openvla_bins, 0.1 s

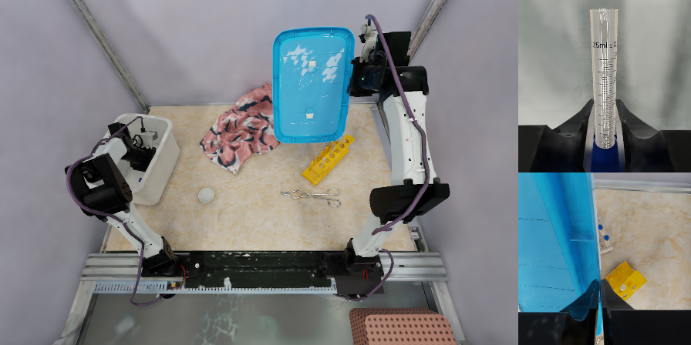R 282 -257 713, -6 -42 91, 100 -6 4, 2. L -447 -12 967, 10 14 99, 98 15 -12, 19. Camera 859, -3 -48 -87

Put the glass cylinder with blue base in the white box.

128 128 128 128 128 128 0 128 128 128 128 128 128 97
